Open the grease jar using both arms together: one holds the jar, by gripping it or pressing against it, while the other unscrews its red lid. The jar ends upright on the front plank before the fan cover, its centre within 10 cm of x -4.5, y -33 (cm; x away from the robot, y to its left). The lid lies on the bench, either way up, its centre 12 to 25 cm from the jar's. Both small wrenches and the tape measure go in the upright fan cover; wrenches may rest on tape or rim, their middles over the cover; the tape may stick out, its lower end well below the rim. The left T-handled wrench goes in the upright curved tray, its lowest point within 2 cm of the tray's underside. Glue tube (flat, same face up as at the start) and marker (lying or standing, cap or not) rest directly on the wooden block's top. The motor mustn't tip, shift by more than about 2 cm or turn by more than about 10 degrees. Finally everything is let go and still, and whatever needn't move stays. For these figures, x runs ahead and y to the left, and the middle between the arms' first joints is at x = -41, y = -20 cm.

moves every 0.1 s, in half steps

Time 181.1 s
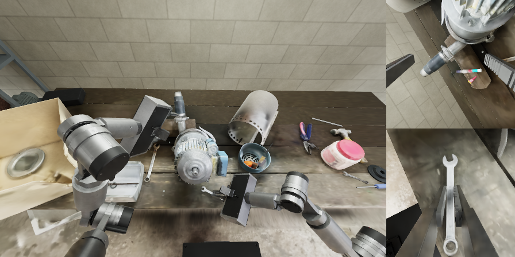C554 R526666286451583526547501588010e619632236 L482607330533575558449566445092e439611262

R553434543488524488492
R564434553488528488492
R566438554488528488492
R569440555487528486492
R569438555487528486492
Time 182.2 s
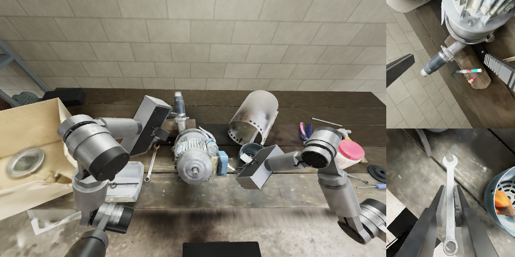C554 R548646306473593525573503568010e614616254 L482607330533575558449566445092e439611262

R587482593496524491492e498468525
R612482600490528487492e496458532
R615488582486526487492e496454532
R596492553485520491492e498462527
R558496525489512494492e500476515
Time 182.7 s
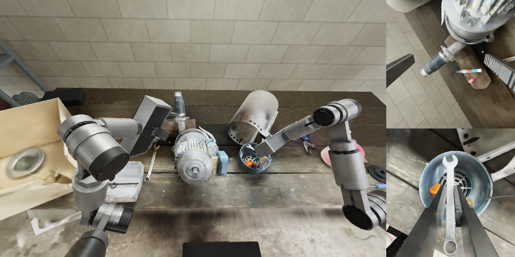C554 R574644326488597520586500551010e614607261 L482607330533575558449566445092e439611262

R521498509497504497492e499488507
R503498503
hold
hold
hold
R500512500
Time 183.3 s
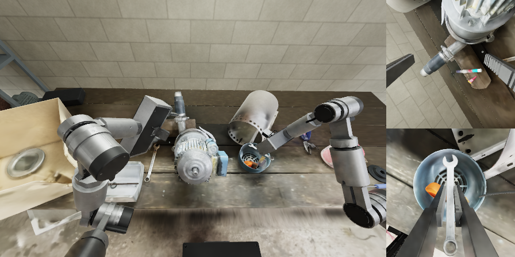C554 R576644326488597519586500551010e614606261 L482607330533575558449566445092e439611262

R498524501
R497528499
R500528500
R500530500
R500530500
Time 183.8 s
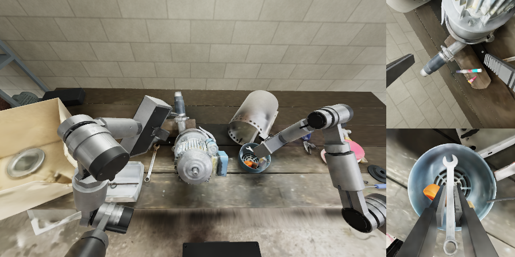C554 R575651326488597520586501551010e614609259 L482607330533575558449566445092e439611262

R499526498
R500526500e490508487
R498528501e488508488
R497530499
R499528498498500501492
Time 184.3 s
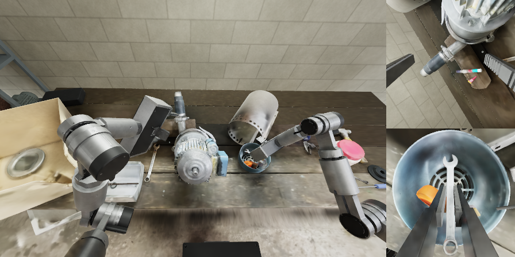C554 R575658326488597519586500551010e613612256 L482607330533575558449566445092e439611262

R500522500
R500516500
R500508500500500500514
R500504500500500500513
R500500500500500500508
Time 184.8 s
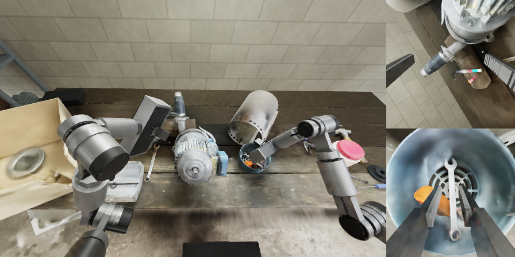C554 R575661326488597519586501551022e613613255 L482607330533575558449566445092e439611262

hold
hold
hold
R501474502
R501446502
R499416503
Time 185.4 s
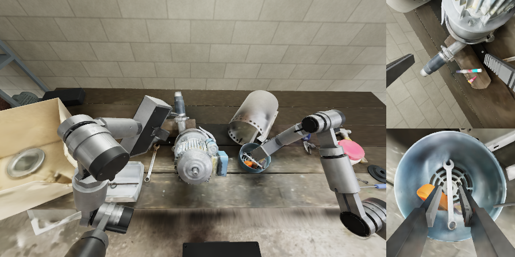C554 R576654326489598518586501551022e613611257 L482607330533575558449566445092e439611262

R500400500
R498438501e484468513
R498484501e487490499
hold
hold
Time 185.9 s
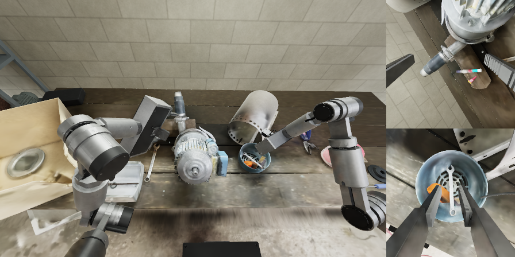C554 R575643326488597519586501551022e611605260 L482607330533575558449566445092e439611262

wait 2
R510498504500506500500e505500502
R541498515499520503500e518504506
R583496526500538504500e533510510
R625492534500558506500e550516511
R657490533501572508500e564518512
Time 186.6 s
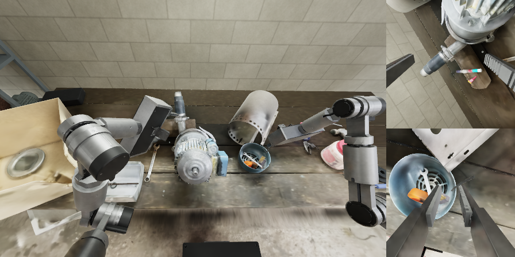C554 R595642332491597522598505519022e619608262 L482607330533575558449566445092e439611262

R689490526501584508500e575520512
R712488514502594510500e585520510
R726482496504600509500e591520505
R731478476508604508500e595520499
R726476459510602509500e595518493
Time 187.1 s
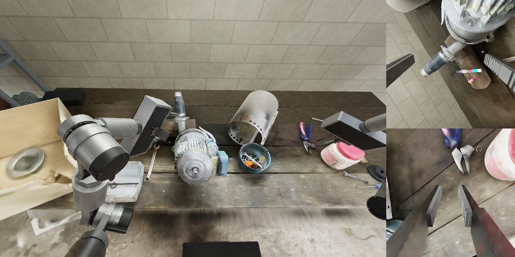C554 R651637332506596528575514435022e641613263 L482607330533575558449566445092e439611262

R712472443512598508500e590514488
R691470432514592507500e585510486
R661470428513580505500e574506484
R630474432512566503500e561504485
R593480448510548502500e545502488
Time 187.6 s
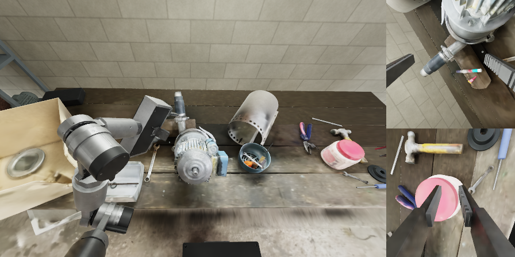C554 R694630315522593529512527404022e660615260 L482607330533575558449566445092e439611262

R553488467505528502500e527500493
R521494487503512501500e512500497
R504498498
hold
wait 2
R502510499499504503500e502502499
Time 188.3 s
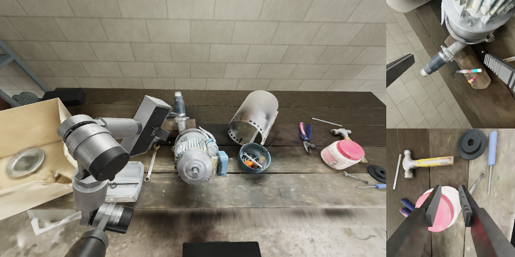C554 R699629312524593528502528404022e663615259 L482607330533575558449566445092e439611262

R504534498493512509500e507504495
R505564496488522518500e511506491
R504586490484532524500e514508487
R499600483481538527500e517510484
R495602478481540527500e517510484
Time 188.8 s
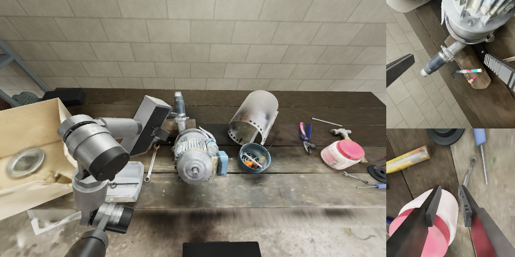C554 R699649310510599511471513405022e666617256 L482607330533575558449566445092e439611262

R494592474480536524500e515508485
R492572475484530518500e513506490
R493544483489518511500e508504492
R497518493495506504500e503502497
hold
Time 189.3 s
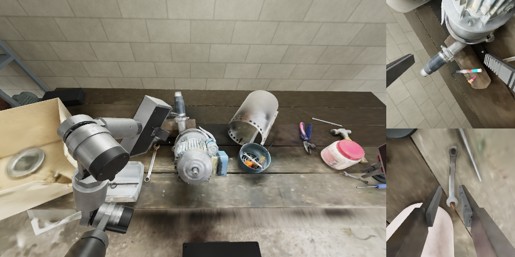C554 R698662305500600499454499411022e668618254 L482607330533575558449566445092e439611262

hold
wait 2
R500508500
R500516500500502500500
R498520501
R497520499
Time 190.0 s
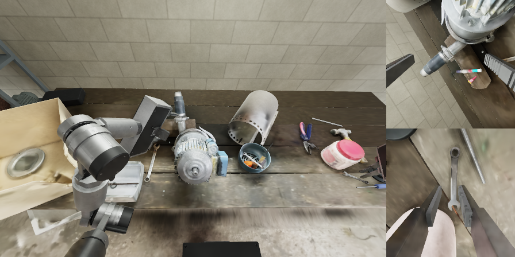C554 R699665305500600499453500412022e668619253 L482607330533575558449566445092e439611262

R497518499501502502500
R497518499
R497520499
R497520499
R499518498500502500500
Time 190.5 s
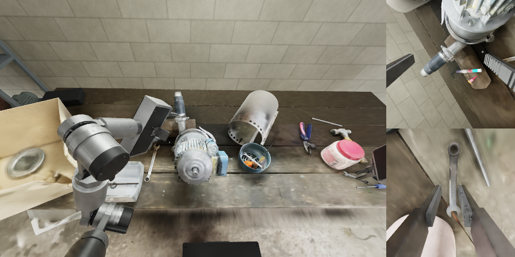C554 R698670305500600500451500413022e667621251 L482607330533575558449566445092e439611262

R499514498
R500510500
R498506501
R498504501
R500504500
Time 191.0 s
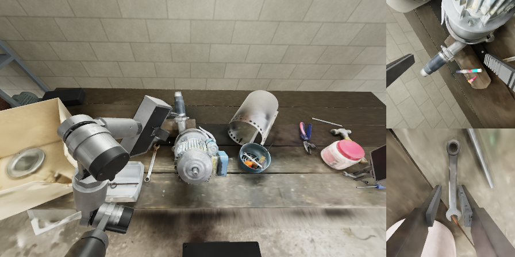C554 R698672305500600500451500413022e667622250 L482607330533575558449566445092e439611262

R500506500
R500506500
R500504500
R500504500
R500506500
R500500500
R500500500
R500500500
R499498498
R499498498
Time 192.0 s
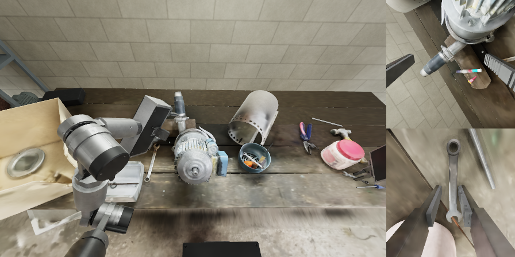C554 R698673305500600500451500413021e667622250 L482607330533575558449566445092e439611262

hold
R500498500500500500491
R500500500500500500491
R500500500500500500495
hold
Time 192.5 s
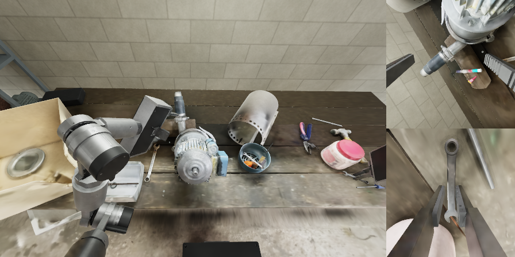C554 R698673305499600500451500413014e667622250 L482607330533575558449566445092e439611262

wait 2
R500500500500500500486
R500500500500500500486
R500500500500500500491
R500500500500500500491
R500500500500500500491
R500480500
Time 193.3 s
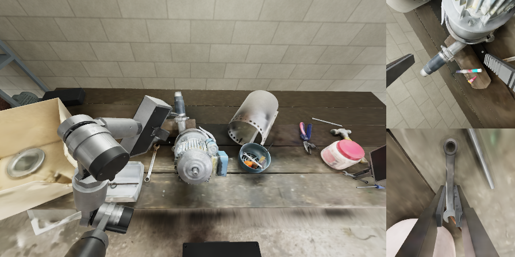C554 R697672305499600500451499413010e667622250 L482607330533575558449566445092e439611262

R500460500
R501436502502492499491
R500422500501484497491
R501452502501490497491
R503488501
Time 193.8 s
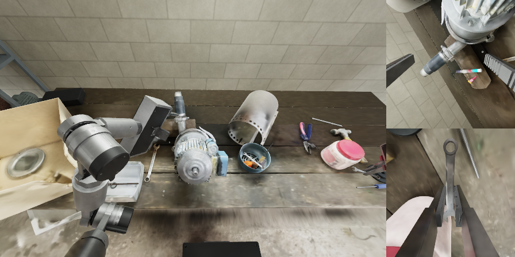C554 R697659305500600501457501410010e668618254 L482607330533575558449566445092e439611262

hold
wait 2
R492498501501496497491e493504499
R468492502501482491491e477514497
R437484505502464484491e458524494
R406478505505450481491e443532487
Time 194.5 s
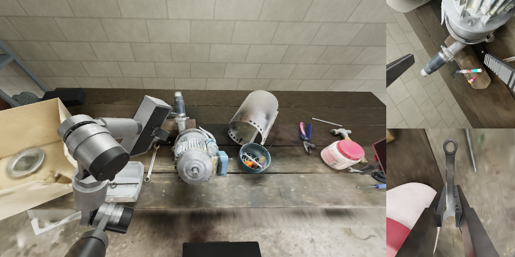C554 R689656306508600503475505403010e663621253 L482607330533575558449566445092e439611262

R385474501509442479491e434534482
R374472495509440481491e431534479
R378474489508444483491e437528479
R398478485508456488491e449520482
R434486489506474493491e469512487
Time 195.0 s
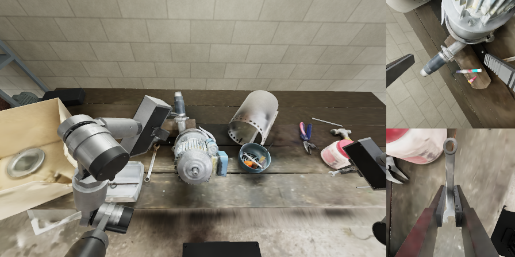C554 R660650304518597518523513404010e648628248 L482607330533575558449566445092e439611262

R474496496501490497491e487504495
R496500500
hold
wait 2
R479500513500488500491e493498503
R424498545499460498491e467490514
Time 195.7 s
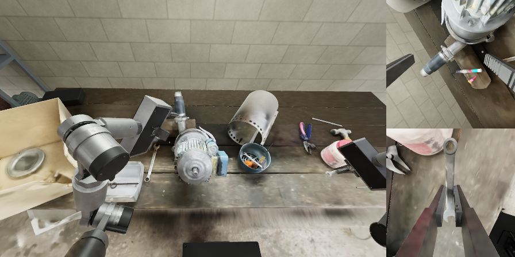C554 R654649306518597519533513406010e644628249 L482607330533575558449566445092e439611262

R350494576500426496491e437478526
R287488592502400490491e416466531
R250482582505388487491e405456532
R242476557508390483491e404450525
R265476530509402481491e413452520
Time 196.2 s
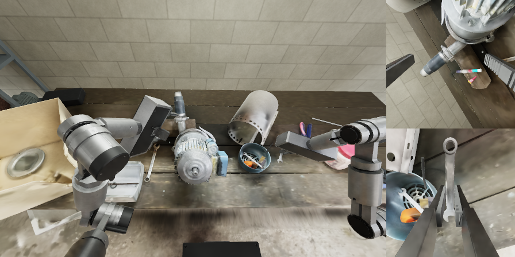C554 R597646325504594533596506471010e624619256 L482607330533575558449566445092e439611262

R315482509508422483491e430458510
R387488500506452489491e458474505
R456494499503484497491e484490503
R492498501
hold
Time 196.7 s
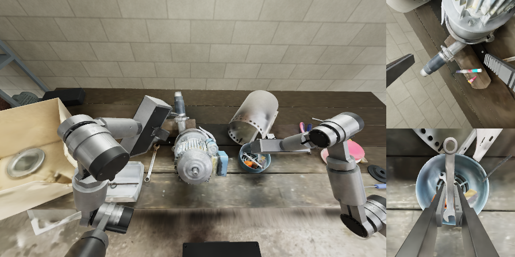C554 R575644325499593537600501501010e615613257 L482607330533575558449566445092e439611262

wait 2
R500512500
R502524499
R502530499
R503530501
R503528501
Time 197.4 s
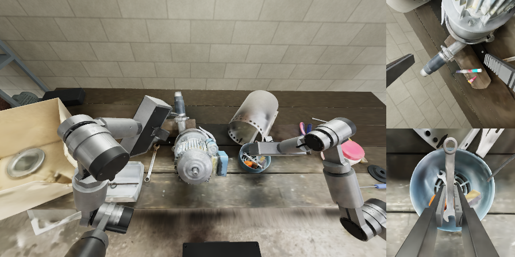C554 R576649325499593537600501501010e616616255 L482607330533575558449566445092e439611262

R503524501e493514483
R500526500499498498491e492514482
R500528500
R503528501
R500522500
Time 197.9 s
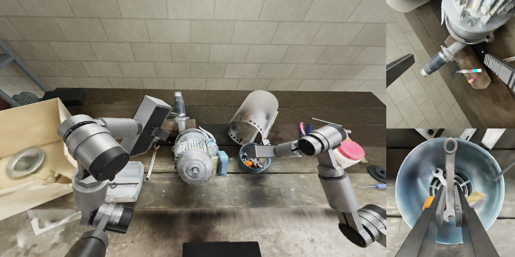C554 R576656325499593537600500501010e616619251 L482607330533575558449566445092e439611262

R500516500
R500508500500500500514
R500502500500500500513
R500500500500500500508
hold
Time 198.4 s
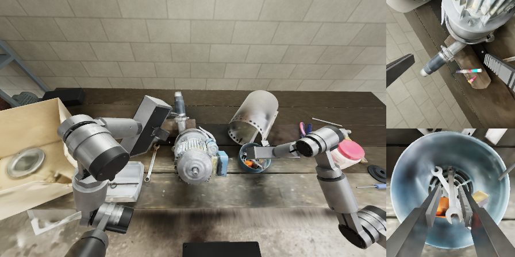C554 R576658325499593537600500502022e616620251 L482607330533575558449566445092e439611262

hold
hold
R500476500
R500452500
R507428501501504502507
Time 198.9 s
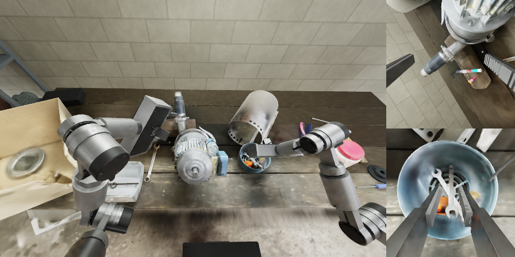C554 R577652325500593537600500501024e616617253 L482607330533575558449566445092e439611262

R515414500501506502507
R545424498501516502535
R570440496500526504532e505486513
R581448496499530507540e509488511
R579448497499532507540
